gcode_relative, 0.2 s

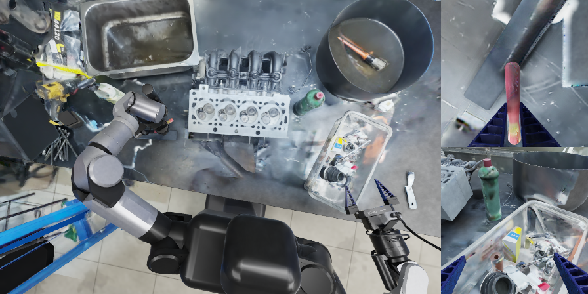R 243 -417 206, 89 37 -28, 39 -92 2, 103. L 360 397 66, -12 12 -98, 74 67 -1, 17. Camera 281 62 1006, 2 6 -100, 16 -99 -6

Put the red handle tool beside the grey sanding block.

T2 G91 G1 X27.9 Y18.0 Z-8.7 A0.3 B-0.3 C-4.8 S0.0
